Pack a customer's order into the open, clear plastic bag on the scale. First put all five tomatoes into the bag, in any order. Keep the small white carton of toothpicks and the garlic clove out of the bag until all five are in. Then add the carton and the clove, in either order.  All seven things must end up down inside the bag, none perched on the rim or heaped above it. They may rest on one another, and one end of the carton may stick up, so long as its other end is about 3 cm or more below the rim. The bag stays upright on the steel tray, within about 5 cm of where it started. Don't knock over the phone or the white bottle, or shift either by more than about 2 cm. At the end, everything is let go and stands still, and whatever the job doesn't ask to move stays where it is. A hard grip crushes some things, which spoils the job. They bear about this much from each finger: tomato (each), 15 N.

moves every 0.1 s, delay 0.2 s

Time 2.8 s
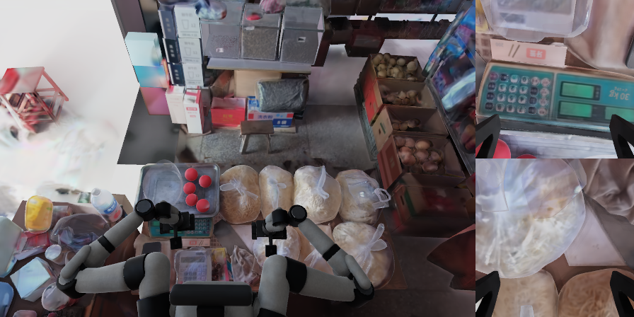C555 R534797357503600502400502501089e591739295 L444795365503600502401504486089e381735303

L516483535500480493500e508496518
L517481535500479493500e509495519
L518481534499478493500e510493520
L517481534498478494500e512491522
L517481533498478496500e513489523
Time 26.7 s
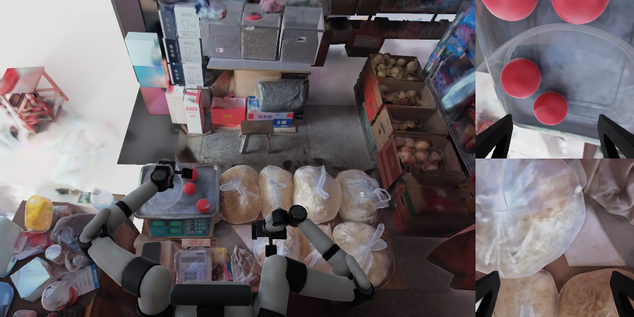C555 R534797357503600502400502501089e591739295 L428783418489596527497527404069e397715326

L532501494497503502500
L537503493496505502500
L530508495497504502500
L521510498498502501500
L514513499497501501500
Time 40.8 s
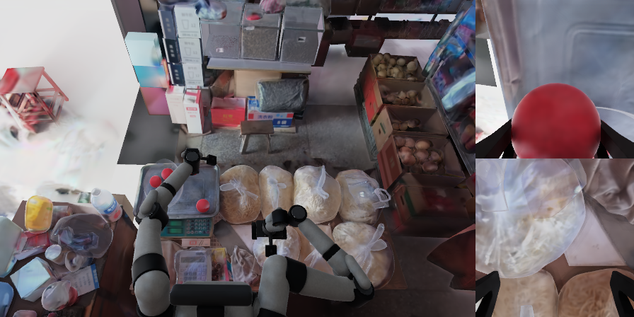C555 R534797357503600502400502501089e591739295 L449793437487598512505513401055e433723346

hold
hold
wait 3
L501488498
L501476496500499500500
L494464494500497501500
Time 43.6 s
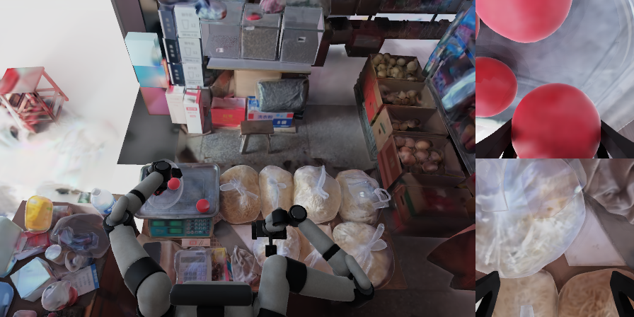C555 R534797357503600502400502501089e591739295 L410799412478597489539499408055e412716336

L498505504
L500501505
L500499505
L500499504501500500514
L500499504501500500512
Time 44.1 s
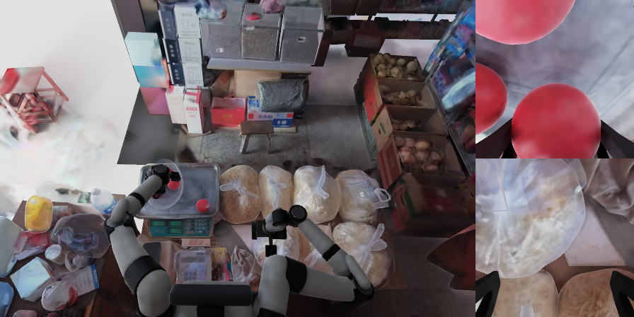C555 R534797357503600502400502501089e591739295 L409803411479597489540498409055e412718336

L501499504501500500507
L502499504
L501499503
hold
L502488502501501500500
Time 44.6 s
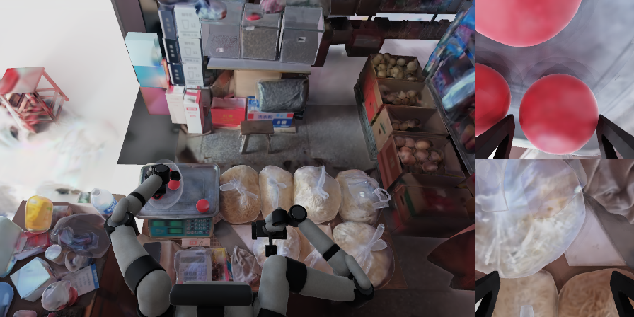C555 R534797357503600502400502501089e591739295 L409803411479597489541498409066e412718337

L506477502
L517463502500505500507
L524456500499509499507
L531465496499513498505
L531475494498514498500
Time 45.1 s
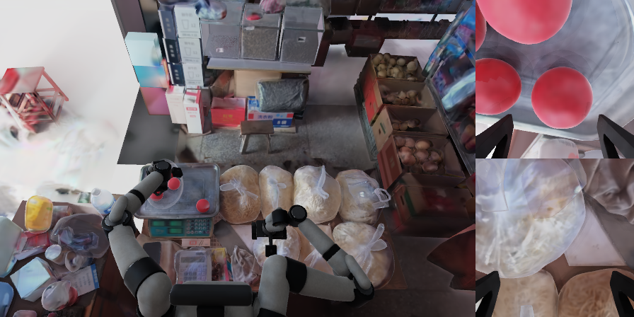C555 R534797357503600502400502501089e591739295 L413794413478597492535500406070e411714336

L526485491497512498500
L528491490497514498500
L532493488498516498500
L524495491498512498500
L524497491498512498500e503490498
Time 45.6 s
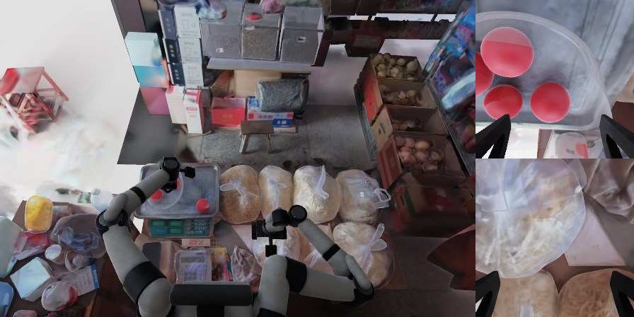C555 R534797357503600502400502501089e591739295 L428784410480598495511498401073e411706333

L527499489498515498500e504490498
L522499493499512499500
L525500494499513498500
L529503491498516498500
L522503491499512499500
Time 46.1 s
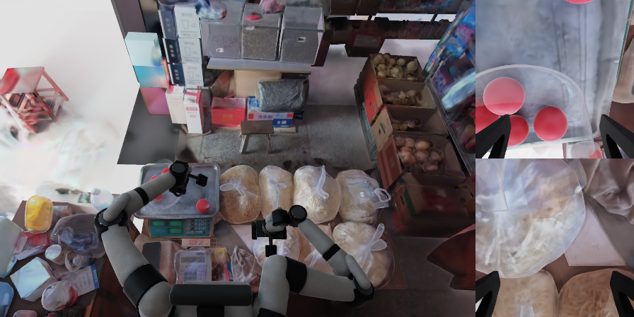C555 R534797357503600502400502501089e591739295 L441783406482598497488494401073e411703332

L523504492500512499500
L527505492500516499500
L521505493499513499500
L520507493499511499500
L520508494499512499500
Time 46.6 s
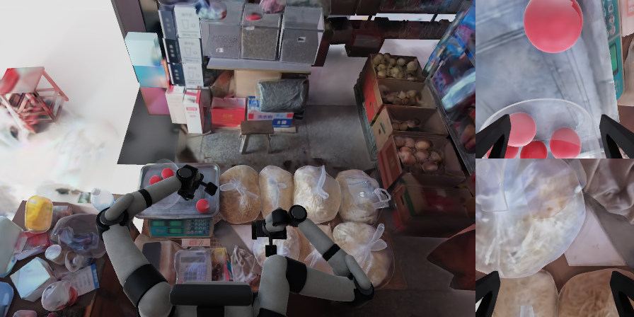C555 R534797357503600502400502501089e591739295 L453785401484599498465493407073e412703333

L520510492499512499500
L516509492499509499500
L511510493499506500500
L508510496499505500500
L508511496499505500500
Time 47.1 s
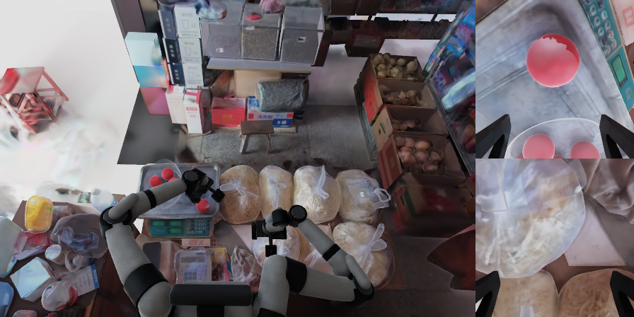C555 R534797357503600502400502501089e591739295 L461788399486599500450493414073e414704334

L506510496499504500500
L503508497500503500500
L503507497
L503506497500503500500
L503506497
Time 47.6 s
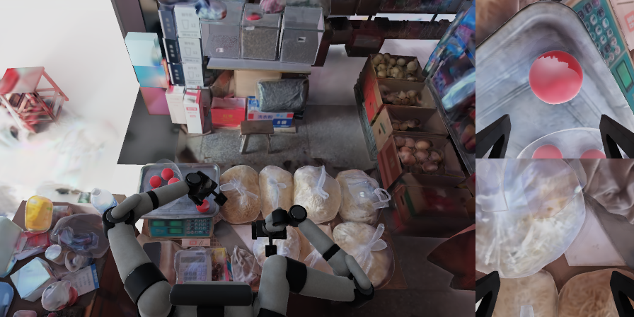C555 R534797357503600502400502501089e591739295 L464791398486599500444493418073e414706335

L502506497
L501507498
L500506498
L501504498
L500503498
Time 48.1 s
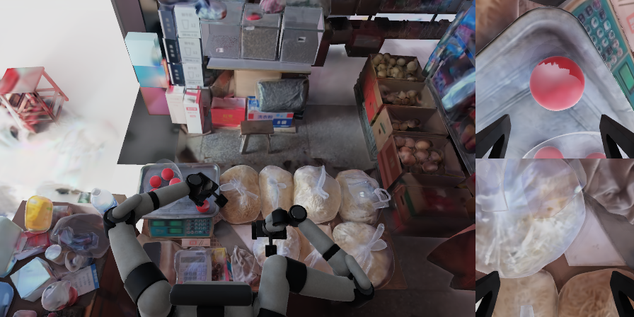C555 R534797357503600502400502501089e591739295 L465792397487599501442493419073e415707335

L500503499
L499503499
L499502499
L500502499
hold
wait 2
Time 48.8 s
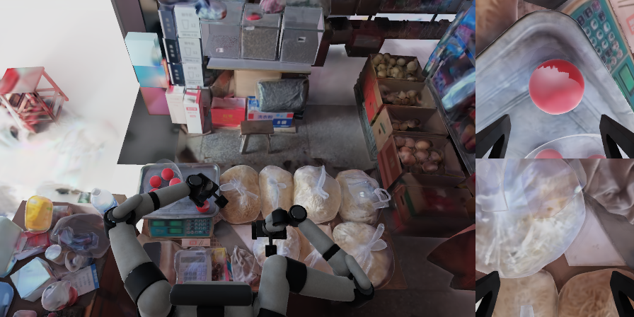C555 R534797357503600502400502501089e591739295 L466793397486599501442493419073e415707336

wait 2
L499510498
L500520497
L498529496
L497531498
L497524499499500500495
L499518499499501500495
L501508500500501500495
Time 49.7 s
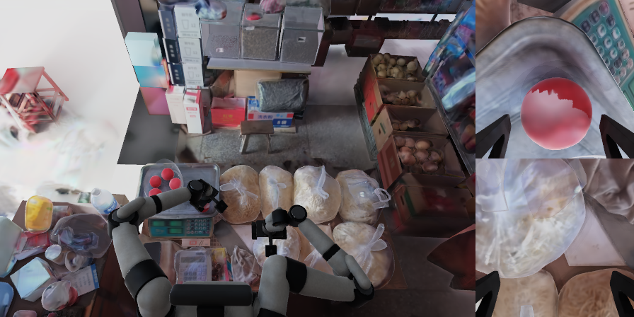C555 R534797357503600502400502501089e591739295 L464804396486599501442492419072e416712337

L501502500500500499495
L501499500500500499495
L501499500500500500495
L501499500500500500495
L501499500500500500495
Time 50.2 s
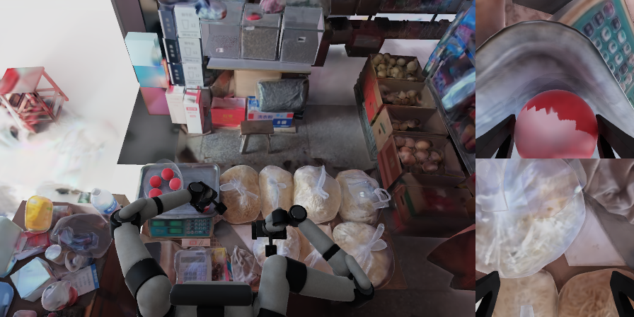C555 R534797357503600502400502501089e591739295 L464807396486599501441492419063e416715337

L500499500500500500495
L500499500500500500495
L500499500500500500495
L500500500500500500495
L500500500500500500495
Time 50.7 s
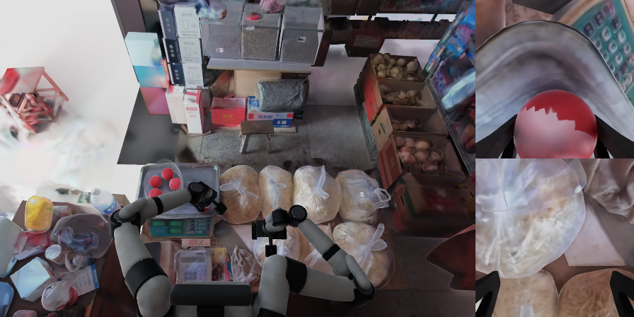C555 R534797357503600502400502501089e591739295 L464807396486599501441492419056e416715337

L500500500500500500495
L500500500500500500495
L500500500500500500508
L501488500
L503476500
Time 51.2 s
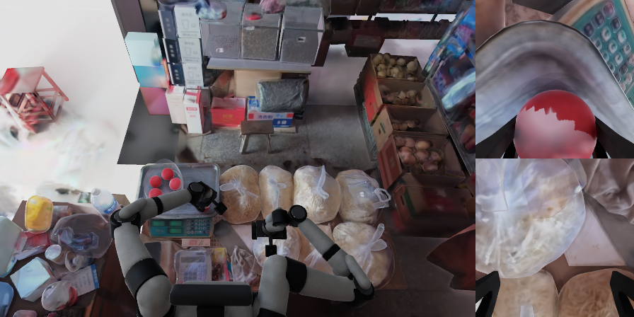C555 R534797357503600502400502501089e591739295 L464807396486599501441492419053e416714337

L498464504
L492458510
L491471509
L496488503
L500499497
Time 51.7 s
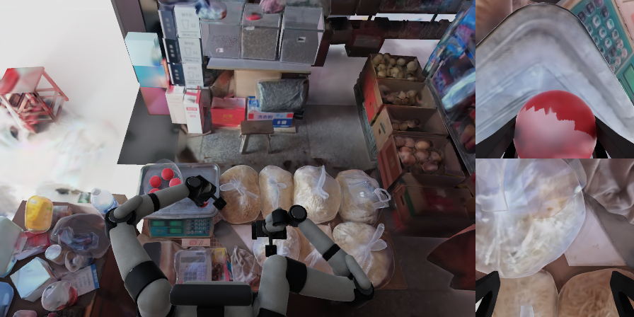C555 R534797357503600502400502501089e591739295 L463796398486599502441493420054e415709336

L502501496
L502501496
L501500498
hold
hold
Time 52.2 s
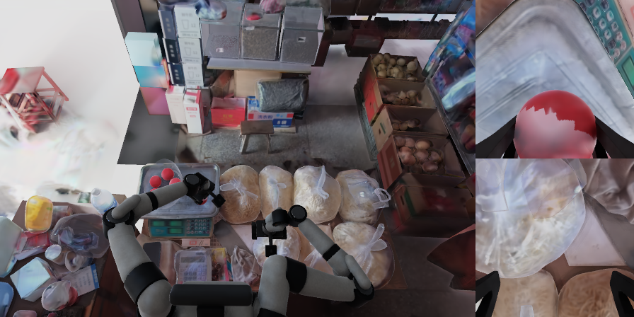C555 R534797357503600502400502501089e591739295 L463794399486599502441493419054e414707335

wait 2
L496490501499499499500
L492481503498498498500
L477472511498494494500
L464466518498491492500
L456474519497490492500
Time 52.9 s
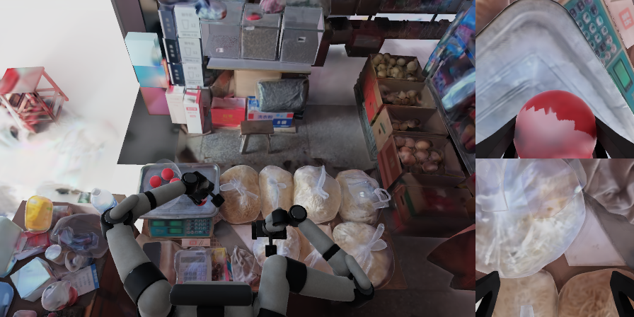C555 R534797357503600502400502501089e591739295 L462791397489599497442491419054e413706334

L457483515496491493500
L464488512495492492500
L477494507496494495500
L475497508497494494500
L470497509496493492500
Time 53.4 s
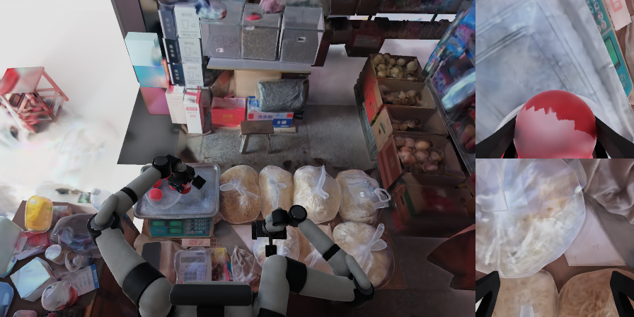C555 R534797357503600502400502501089e591739295 L444780405503599490452492413054e406705330

L463498512495491491500
L472500506496493495500
L478508504496494494500e504506505
L478512506495493491500e508511510
L477522505495492493500
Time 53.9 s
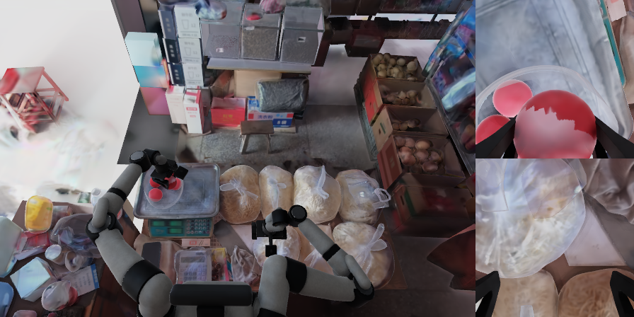C555 R534797357503600502400502501089e591739295 L431779410516597484461491408054e405708331

L483531501496493494500
L496538497497497495500
L504539495498498497500
L504526497
L502520499
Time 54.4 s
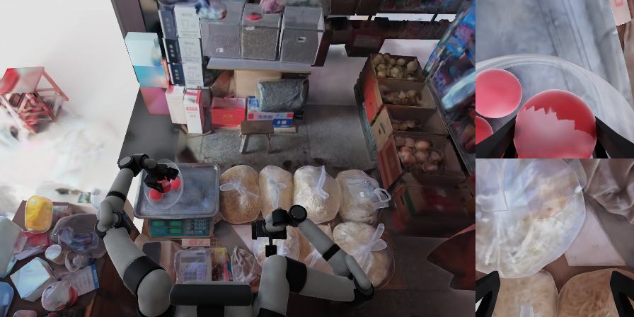C555 R534797357503600502400502501089e591739295 L424791410529593479469488406054e407716334

L502518500
L503518499
L503519497e506505503
L501511499e506502503
L501502502
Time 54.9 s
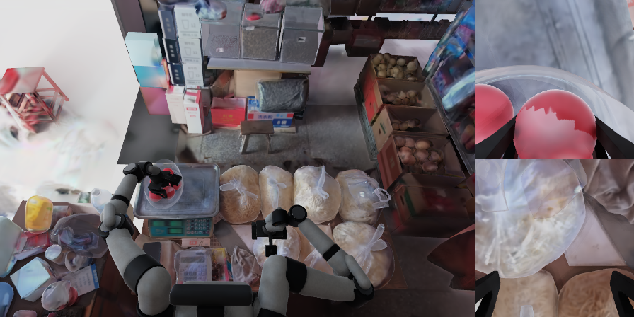C555 R534797357503600502400502501089e591739295 L426801408530593478470488406054e408720335

L502494506502499499514
L501496506502500499513
L501496505502500499508
L500498503
hold
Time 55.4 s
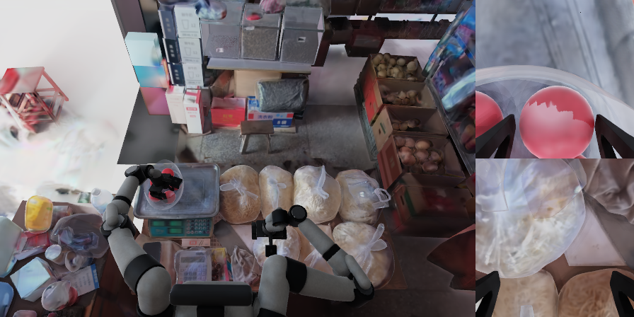C555 R534797357503600502400502501089e591739295 L426804407530593478470487406065e409721336

L499499502
L496488503
L493477504
L492463502501498502495
L493456498501497503495
